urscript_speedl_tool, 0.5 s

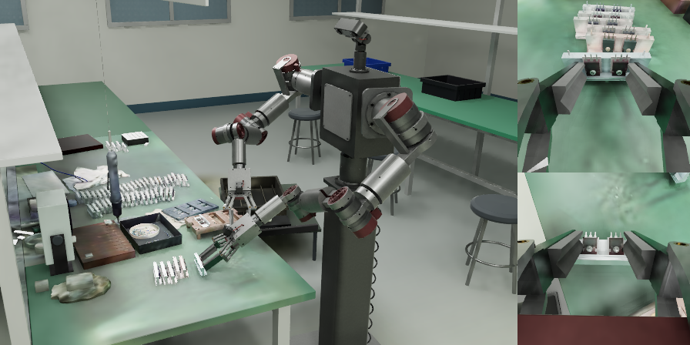R -65 804 1672, 3 80 -61, -100 1 -3, 44. L -170 840 1486, -79 56 -26, -33 -3 94, 44. Camera 871, 0 34 94, 100 0 0

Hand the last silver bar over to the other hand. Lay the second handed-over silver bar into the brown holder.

speedl(in_tool([-0.064, 0.111, -0.120, -0.85, 0.13, 1.04]), a=5) # right
rq_move(163) # right
speedl(in_tool([-0.042, 0.091, -0.125, 0.29, -0.74, -0.87]), a=5) # left
rq_move(162) # left
